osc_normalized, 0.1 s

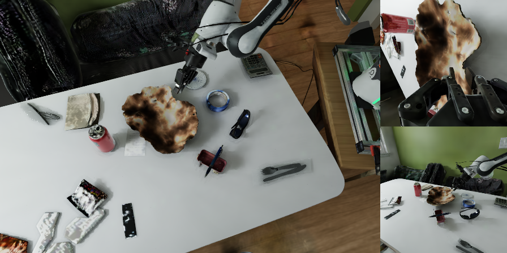R 760 62 93, 45 54 -71, -39 -60 -70, 27. Camera 674 623 881, 3 -46 -89, -100 -7 0

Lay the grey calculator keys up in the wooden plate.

[0.000, -0.002, 0.003, 0.000, 0.000, 0.000, 0.40]
